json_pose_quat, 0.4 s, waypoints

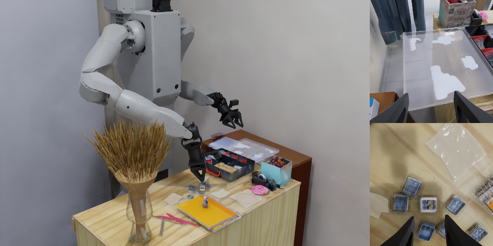R 619 -208 60, 18 18 -97, 71 -70 0, 33. L 410 249 123, 89 -13 -44, -14 -99 1, 51. Base. Camera 1763 -1297 884, -71 62 -34, 66 75 0
{"right": {"position": [0.619, -0.208, 0.060], "rotation": [0.048, -0.915, -0.383, -0.118], "gripper": 0.033}, "left": {"position": [0.410, 0.249, 0.123], "rotation": [0.041, 0.847, -0.058, 0.528], "gripper": 0.051}, "base": [0.000, 0.000, 0.000]}

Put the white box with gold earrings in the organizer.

{"right": {"position": [0.616, -0.204, 0.016], "rotation": [0.050, -0.915, -0.384, -0.117], "gripper": 0.034}, "left": {"rotation": [0.040, 0.846, -0.057, 0.528], "gripper": 0.050}}
